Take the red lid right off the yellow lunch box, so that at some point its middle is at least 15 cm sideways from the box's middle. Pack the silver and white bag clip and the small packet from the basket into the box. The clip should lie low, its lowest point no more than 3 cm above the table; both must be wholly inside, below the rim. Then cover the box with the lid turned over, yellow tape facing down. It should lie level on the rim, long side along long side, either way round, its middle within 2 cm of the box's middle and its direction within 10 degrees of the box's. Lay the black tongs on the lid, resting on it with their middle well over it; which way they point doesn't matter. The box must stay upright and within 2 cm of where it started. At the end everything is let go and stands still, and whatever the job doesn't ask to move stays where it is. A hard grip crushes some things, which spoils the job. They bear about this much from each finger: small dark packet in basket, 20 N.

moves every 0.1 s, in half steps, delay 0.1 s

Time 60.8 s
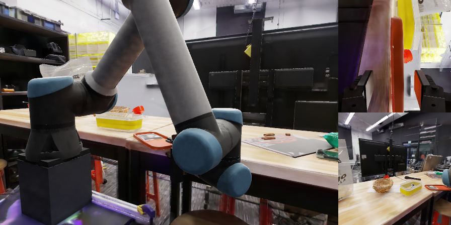C507 R499553421449501586500400501040

R501500498501500498460
R501500498500500500460
hold
R501500498500500500471
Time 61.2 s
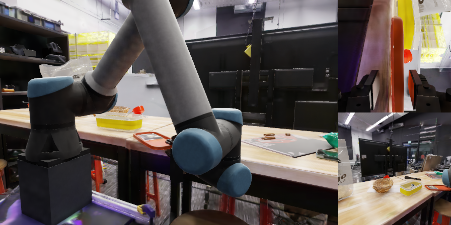C507 R499553421449501586500400501022

R501498498500500500486
R500500500
hold
hold
R500500500500500500514
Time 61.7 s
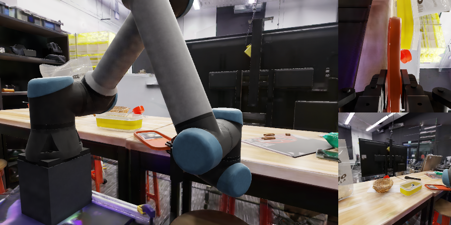C507 R499553421449500586500400501012

R500494500500500500488
R500490500500500500488
R499468502500500500488
R498446504500498500485
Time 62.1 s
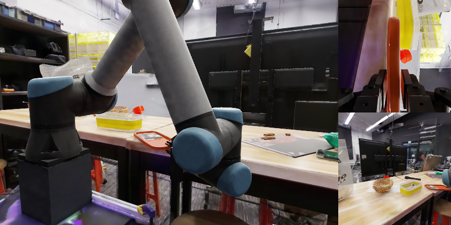C507 R499552421449501586500400501016

R495410509500496500484
R493380514498494499488
R483370534498488499488
R473370552498484499488
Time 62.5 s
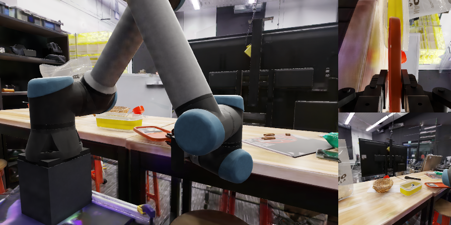C507 R499543422448501585499400501012

R454394589498472499490
R439420619498464499490
R423446649500456500490
R413466669500450500490
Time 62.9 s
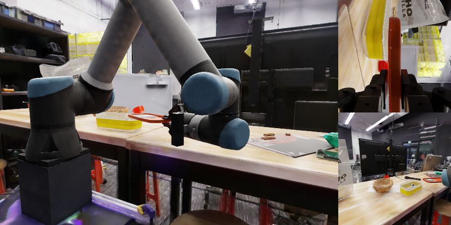C507 R495530431440503580498400502012

R407478681499446502490
R404486687499444502490
R403490689499444502490
R404492691499444502490
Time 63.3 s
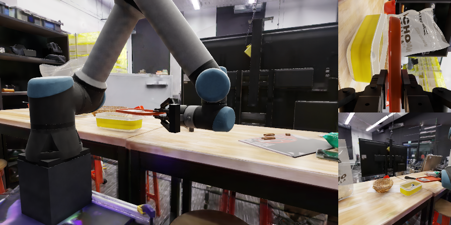C507 R485527452424503565498400502012

R410500679499448502490
R416508668499454502490
R428522641501464503490
R441534616501474503490
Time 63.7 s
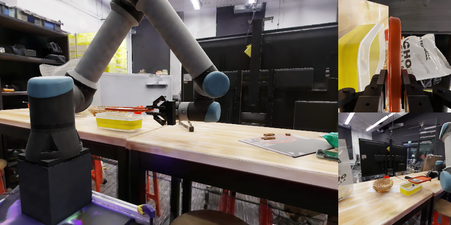C507 R474527473412503547497400501012

R458540582501484503490
R472544555499490502490
R483538534
R490532520
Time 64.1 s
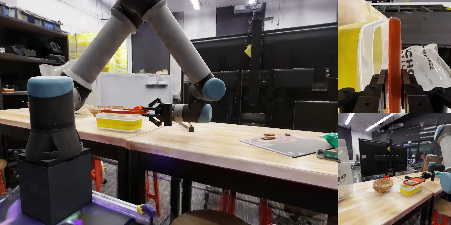C507 R468531485408502539498400501012

R495522511
R497514505
R498508504
R499506502
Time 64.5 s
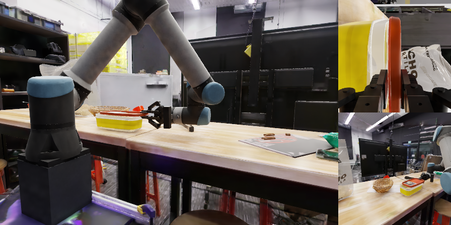C507 R468534486408503538498400501012

R499504502
hold
hold
hold
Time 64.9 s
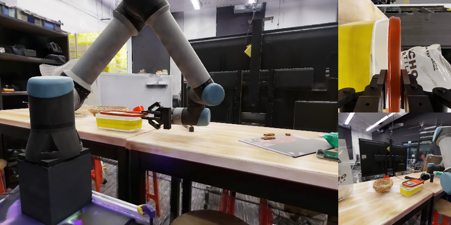C507 R468534486407502538498400501012

hold
hold
R500498500500500500528
R500498500500500500528
R500498500500500500528
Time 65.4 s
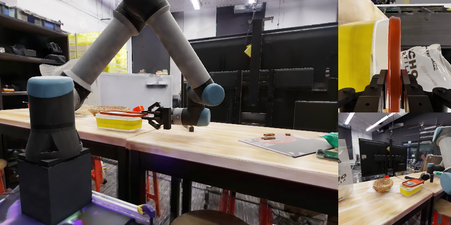C507 R468534486407502538498400501012

R500498500500500500528
R500498500501500498524
R500500500501500498508
hold
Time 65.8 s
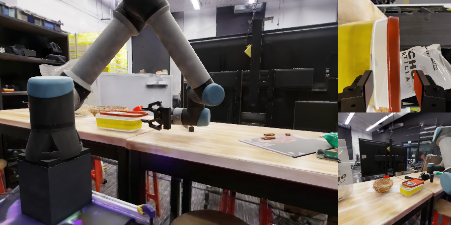C507 R468534486407502538498400501040

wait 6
R501500498498500499500
R503500499498500495500
R509498496494500486500
R514498494490500477500
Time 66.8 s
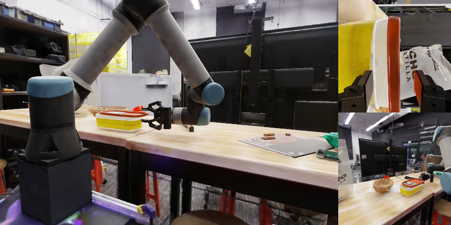C507 R468534486408504538497400501040

R530496486488500471500
R543496482485500468500
R547488479489502474500
R549480480492502480500
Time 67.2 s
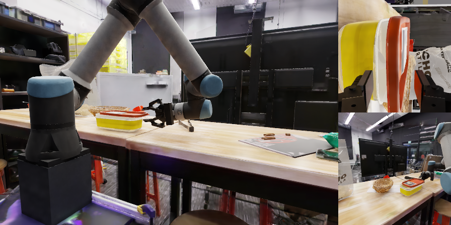C507 R470534485408515537486401506040

R527472487495502488500
R509466496496500494500
R487472504
R469478511
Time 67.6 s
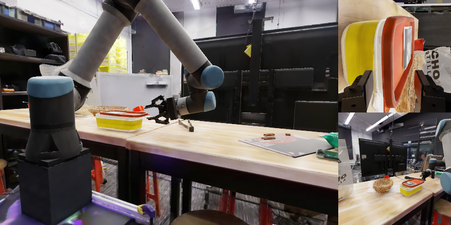C507 R474531484410522537480402508040

R460486517
R454492519
R457496518
R458498517
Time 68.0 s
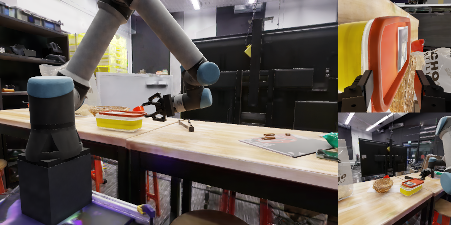C507 R469529486410523537479403509040

R466498514
R474500511
R483500507
R491500504
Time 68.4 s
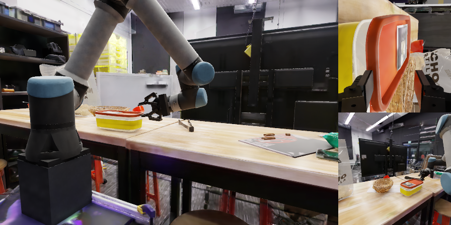C507 R465529487410523537479403509040

R495500502
hold
hold
hold
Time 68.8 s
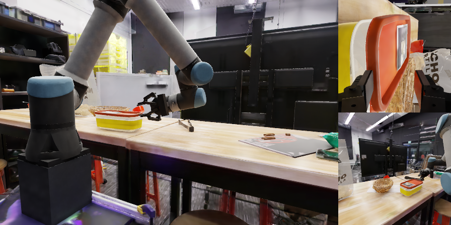C507 R464529488410523537479403509040

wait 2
R508496497499500493522
R516492495496500487522
R544488498489496465522
R569486502484494447522
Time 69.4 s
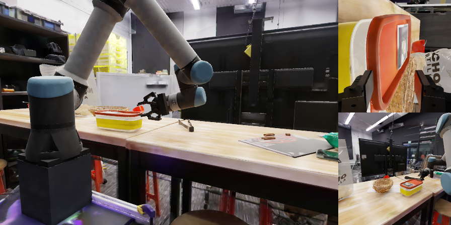C507 R465528488410525537477403509045

R610494523482484421512
R644502544481476401500
R672514568482466387500
R690520586481460380500
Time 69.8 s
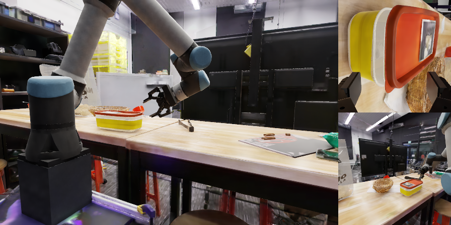C507 R475528489419552529450414514062

R703522600482456374500
R709524610483454372500
R701522608484454377500
R692522603485458384500
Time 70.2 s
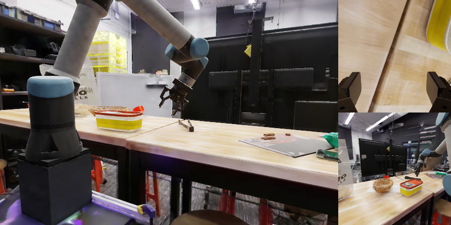C507 R498532500452587511413451506062

R657516585489466407500
R624512568490474427500
R582508547493482452500
R551506528497490471500
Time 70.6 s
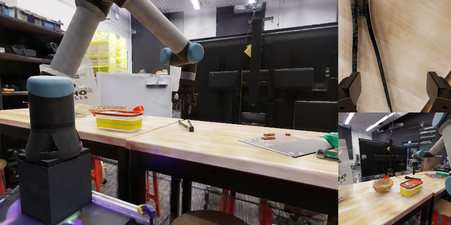C507 R518534510491600502401491493062

R528506515498494486500
R514504507499496493500
R509504505
R505504503
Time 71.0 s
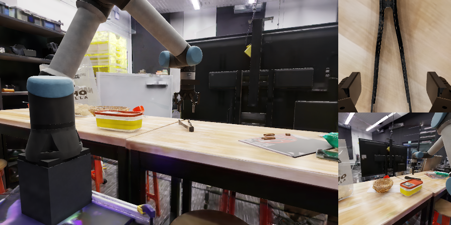C507 R522534513500600501401500490062

R504504502
R502504501
hold
hold
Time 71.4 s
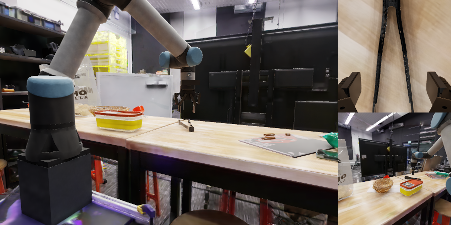C507 R523534513500600500401500489062

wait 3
R500506496
R501512494
R504532488
R504550484499498502500
R505570482
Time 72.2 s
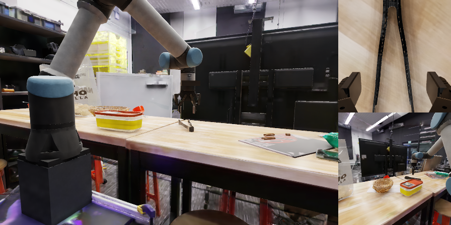C507 R523536513500600500401500489062

R505584482
R504582484
R502576487
R500560491
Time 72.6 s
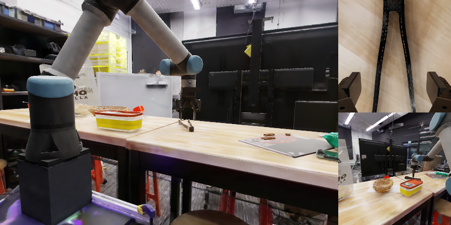C507 R523544512500600500401500488062

R499546493
R501532494
R500520496
R500512496
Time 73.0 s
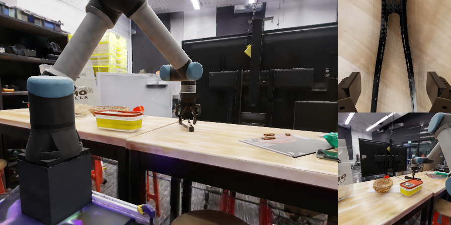C507 R523550511500600500401500488062

R500508496
R500506496
R498504495
R498504495
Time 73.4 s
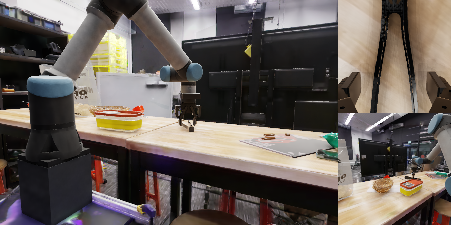C507 R524551511500600500401500488062

R500502496
hold
hold
hold
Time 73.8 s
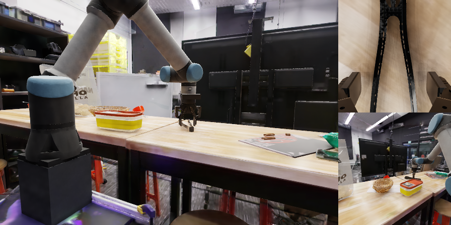C507 R523551510499600500401499488062

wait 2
R499500502500498500460
R499500502500498500460
R499500502500498500460
hold
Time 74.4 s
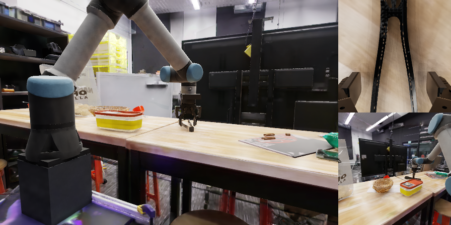C507 R523551510499600500401499488057

R500500500500500500460
R500500500500500500464
R500500500500500500478
R500500500500500500478
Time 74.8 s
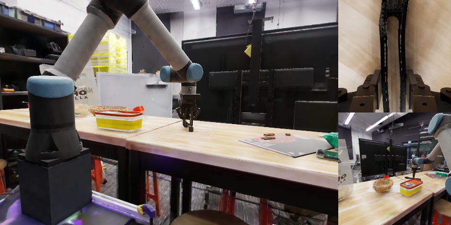C507 R523551510499600500401499487022

R500500500500500500478
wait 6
R500498500
hold
R500486500
R499476502
R494442499
R489412499
R476378499501498498490
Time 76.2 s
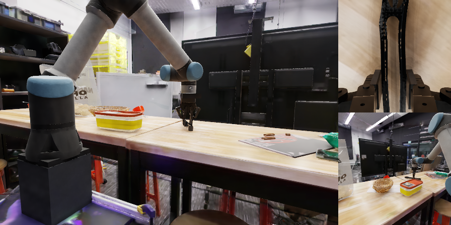C507 R523549510499600499401499487022

R463352497501496498490
R432356492501482498490
R405368487501472498490
R364400480501452498490
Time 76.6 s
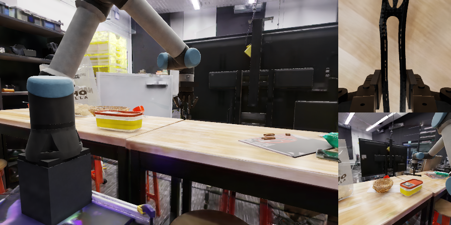C507 R519534510499600499401499485022

R332432472501436498490
R309458469501426498490
R296474465501418498490
R289484464501416498490
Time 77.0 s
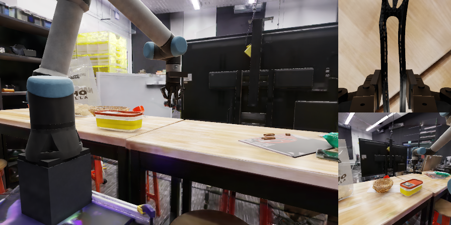C507 R500525507499600500407499462022

R288488463501414498490
R288490463501414498490
R288492463501412498490
R294496464500416500490
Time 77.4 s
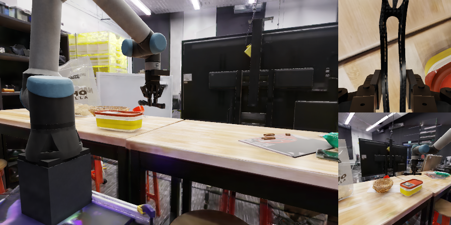C507 R475523503500600500426499432022

R298500464500420500490
R325514469500434500490
R350526472500448500490
R393534481501466498490
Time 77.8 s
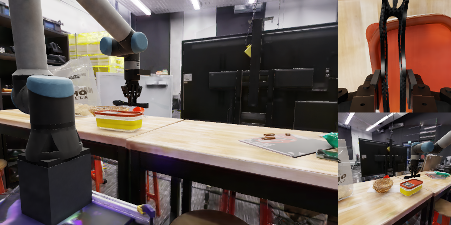C507 R451524499499600499452499412022

R426538487501480498490
R457534491501488498490
R476526494
R488518496
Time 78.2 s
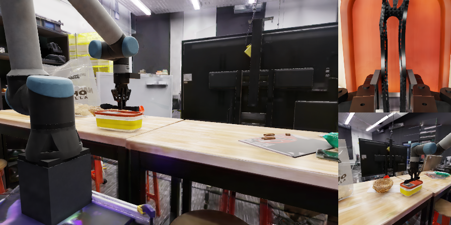C507 R441528497500600500462500407022

R495512497
R496506498
R498504499
hold
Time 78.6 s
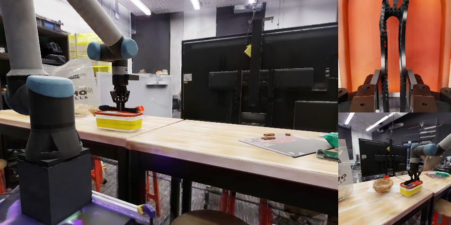C507 R440529497500600500463500407022

hold
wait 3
R500500500500500500540
R500500500500500500540
R500500500500500500540
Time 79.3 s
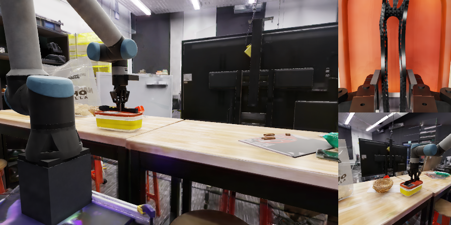C507 R440530497500600500463500407022

R500500500500500500540
R500500500500500500536
R500500500500500500520
R500500500500500500505
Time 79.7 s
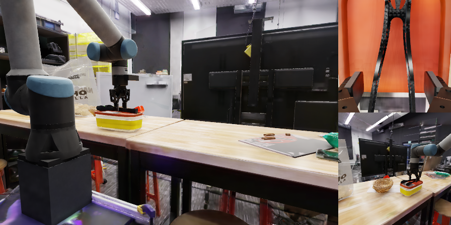C507 R440530497500600500463500407060

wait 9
R500498500
R500496500
R500482500
R500466500
R502432501
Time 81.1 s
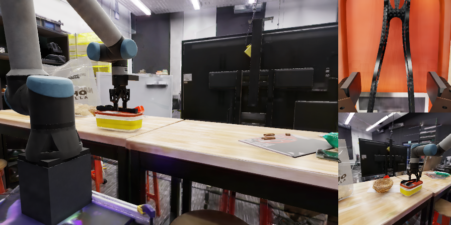C507 R440529497500600499463499407062

R502400501
R501376503
R501360503
R502374501
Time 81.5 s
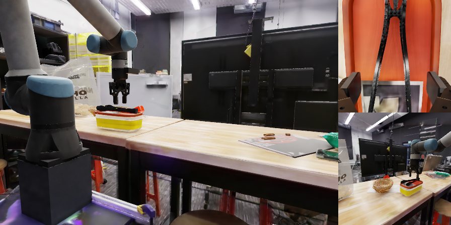C507 R440520497500600499464499407062

R502394501
R502426501
R502452501
R504470502
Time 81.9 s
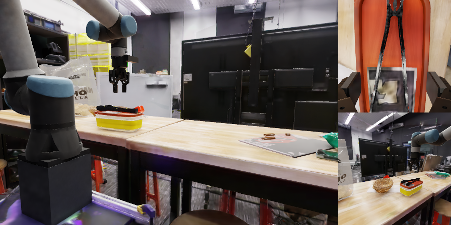C507 R439508497500600499464499407062

R504482502
R503490504
R502496501
hold
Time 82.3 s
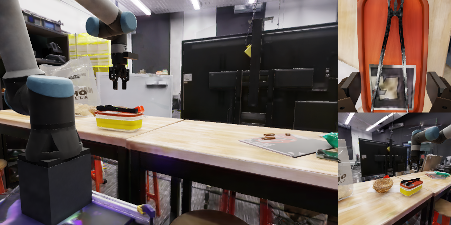C507 R440505497500600499464500407062

hold
hold
R500504500
R500504500
R500504500
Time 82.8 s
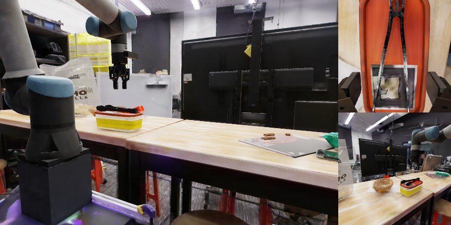C507 R440504497501600500464500407062

R498504499
R498504499
hold
hold
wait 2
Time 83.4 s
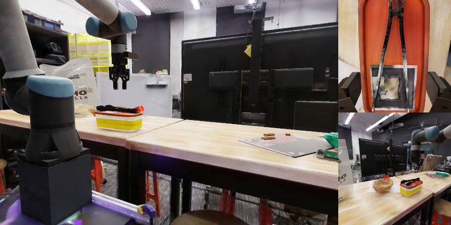C507 R440505497500600500463500407062

hold
hold
hold
hold
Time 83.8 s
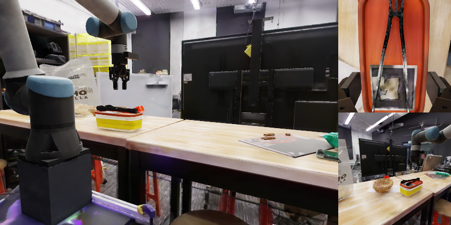C507 R440505497500600500463500407062

hold
hold
hold
hold
